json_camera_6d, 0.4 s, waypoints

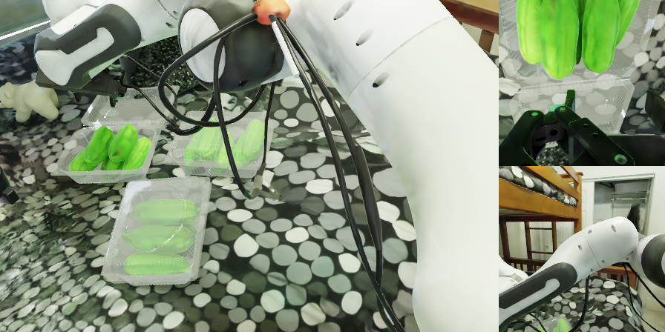R -335 -144 1026, -12 50 86, -99 -13 -6, 71. Camera 724, -10 -74 -67
{"arm": {"position": [-0.335, -0.144, 1.026], "rotation": [-0.084, 0.854, -0.513, -0.989, -0.132, -0.058], "gripper": 0.071}}

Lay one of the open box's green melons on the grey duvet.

{"arm": {"position": [-0.332, -0.120, 1.010], "rotation": [-0.065, 0.786, -0.614, -0.995, -0.101, -0.024], "gripper": 0.069}}
